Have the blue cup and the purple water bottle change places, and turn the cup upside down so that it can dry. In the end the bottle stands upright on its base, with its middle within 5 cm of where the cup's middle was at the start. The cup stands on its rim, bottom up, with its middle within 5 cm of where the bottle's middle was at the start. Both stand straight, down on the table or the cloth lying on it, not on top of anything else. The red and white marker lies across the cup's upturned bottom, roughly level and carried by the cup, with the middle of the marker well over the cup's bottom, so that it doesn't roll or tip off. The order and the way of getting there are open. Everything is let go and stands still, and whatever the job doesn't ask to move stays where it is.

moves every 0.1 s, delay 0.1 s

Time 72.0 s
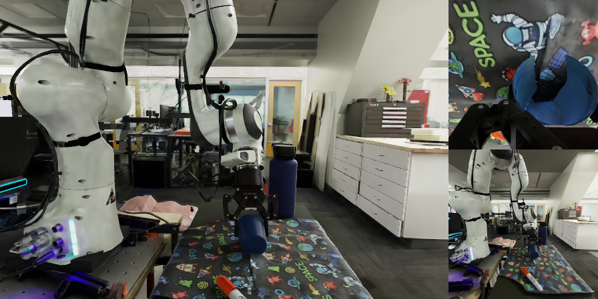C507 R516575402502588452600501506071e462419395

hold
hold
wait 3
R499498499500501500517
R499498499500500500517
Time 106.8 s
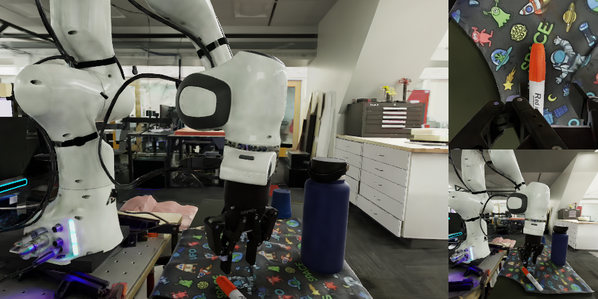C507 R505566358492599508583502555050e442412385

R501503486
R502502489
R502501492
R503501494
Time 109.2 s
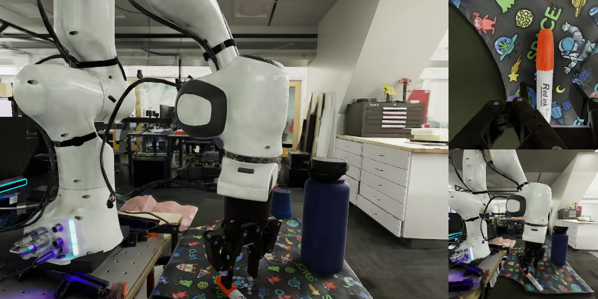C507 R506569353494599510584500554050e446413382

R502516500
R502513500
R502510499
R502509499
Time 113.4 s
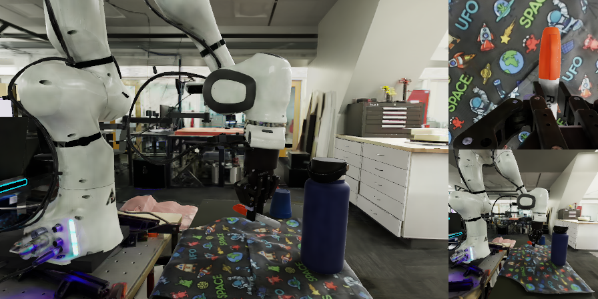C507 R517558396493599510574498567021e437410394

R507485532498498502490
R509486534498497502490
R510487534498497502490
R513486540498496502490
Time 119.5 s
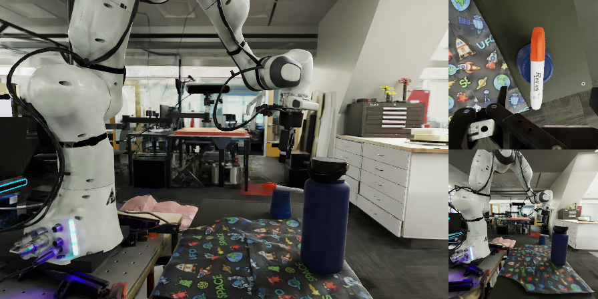C507 R548538461490599503538501592088e461419404

R496498500
R498497500
R499497500
R499497499
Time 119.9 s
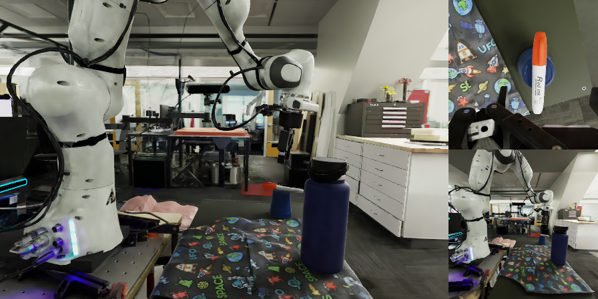C507 R546538461488599504538501593088e461419403

R500498499
hold
hold
hold
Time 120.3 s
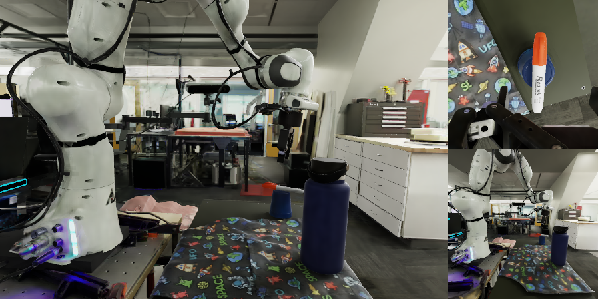C507 R546537461488599504538501593088e461419403

hold
hold
hold
hold
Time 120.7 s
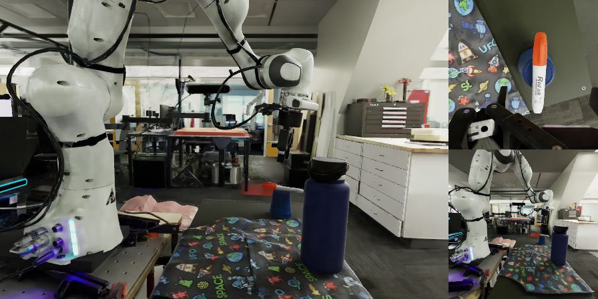C507 R546537461488599504538501593088e461419403

hold
hold
hold
hold
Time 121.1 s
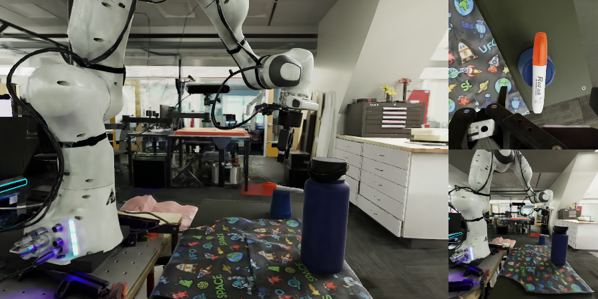C507 R546537461488599504538501593088e461419403

hold
hold
hold
hold
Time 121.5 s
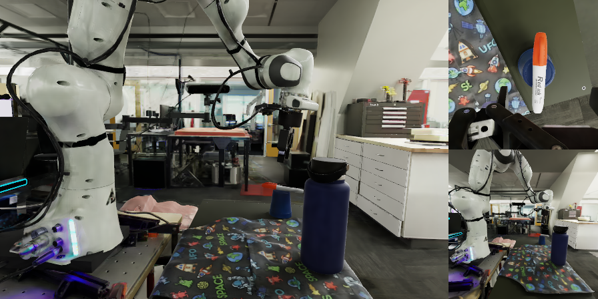C507 R546537461488599504538501593088e461419403

done
